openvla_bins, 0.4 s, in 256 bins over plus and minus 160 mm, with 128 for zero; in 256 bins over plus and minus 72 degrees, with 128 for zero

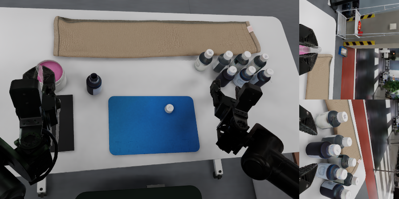R 267 -53 923, 18 -60 78, 94 35 5, 60. L -277 -74 685, -23 -72 66, 97 -9 24, 9. Camera 855, 18 -37 -91

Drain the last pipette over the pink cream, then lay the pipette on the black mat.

128 128 128 128 128 128 164 134 159 178 77 132 117 8
